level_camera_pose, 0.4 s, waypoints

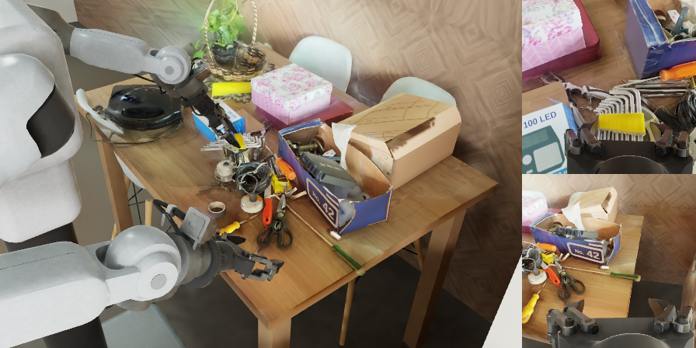R 4 693 679, 51 57 64, 77 2 -63, 89. L -68 838 1266, 58 81 8, 16 -2 -99, 78. Camera 902, 0 61 80, 100 0 0
R501673420551557564577502437089 L483709567558581508516498401078

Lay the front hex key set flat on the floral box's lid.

L484712567557581508516498401074
